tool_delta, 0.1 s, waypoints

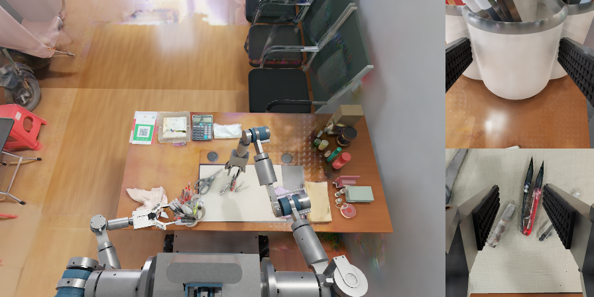R 58 1304 444, -12 99 -12, 98 10 -14, 39. L -216 1314 246, 91 34 24, 26 0 -97, 74. Camera 1365, 0 91 41, 100 0 0

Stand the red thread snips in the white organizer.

R503518512491501516501 L500500500499500500481
